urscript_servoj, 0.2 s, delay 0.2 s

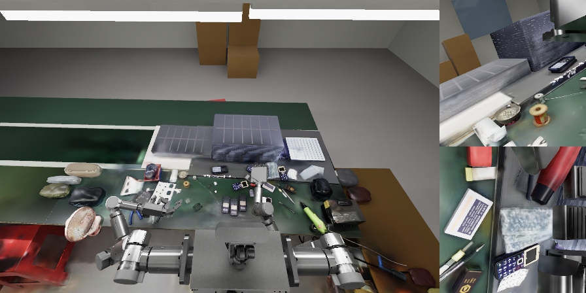R joints -103 127 -134 102 70 38 36, 535 -196 134, 30 -24 -93, -74 56 -38, 12, tips -60 -80 124, -63 -103 127, -34 -106 113, -5 -90 64. L joints -81 -47 -129 91 -113 -125 -10, 362 426 119, 94 0 -35, 0 -100 1, 129, tips -62 47 147, -95 192 126, -74 219 119, -11 105 32. Camera -84 59 1220, 62 1 -78, 1 -100 -1
servoj([-1.8029, 2.2092, -2.3335, 1.7833, 1.2228, 0.6556, 0.6334]) # right
rq_move(230) # right
set_thumb([-0.060, -0.080, 0.124]) # right
set_index([-0.063, -0.103, 0.127]) # right
set_middle([-0.034, -0.106, 0.113]) # right
set_ring([-0.005, -0.090, 0.064]) # right
servoj([-1.4111, -0.8228, -2.2548, 1.5816, -1.9734, -2.1800, -0.1774]) # left
rq_move(0) # left
set_thumb([-0.062, 0.047, 0.147]) # left
set_index([-0.095, 0.192, 0.126]) # left
set_middle([-0.074, 0.219, 0.119]) # left
set_ring([-0.011, 0.105, 0.032]) # left

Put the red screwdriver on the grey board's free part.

servoj([-1.3288, 2.1547, -2.0821, 1.3622, 1.6445, 0.5537, 0.6712]) # right
rq_move(231) # right
set_thumb([-0.059, -0.080, 0.124]) # right
set_ring([-0.006, -0.090, 0.064]) # right
